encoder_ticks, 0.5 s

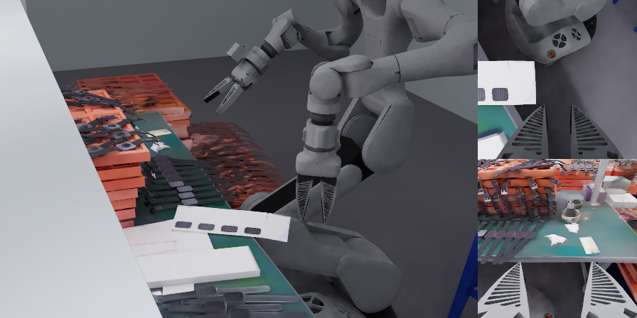R joints -114 -38 25 -152 92 -62 -56, 190 -288 123, 75 -1 -66, -1 -100 0, 119. L joints 26 87 68 -102 6 -13 -78, 186 435 66, 3 -2 -100, -88 48 -4, 45. Base. Camera 871 1729 813, -33 -86 -38, -93 36 0
749,1616,2331,322,3090,1340,1410,119,2339,3042,2827,882,2111,1898,1158,45,0,0,2048

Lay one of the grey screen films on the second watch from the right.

749,1616,2331,322,3090,1340,1410,119,2339,3042,2827,882,2112,1898,1158,46,22,-13,2048
